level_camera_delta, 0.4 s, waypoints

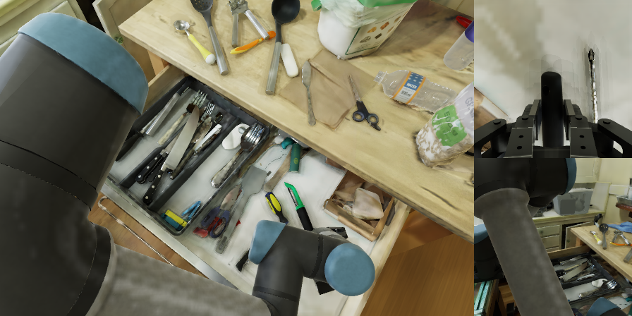R 192 762 174, 4 92 40, -95 16 -27, 21. Camera 612, 0 89 45, 100 -1 0

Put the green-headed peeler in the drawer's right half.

R499511500500500501479
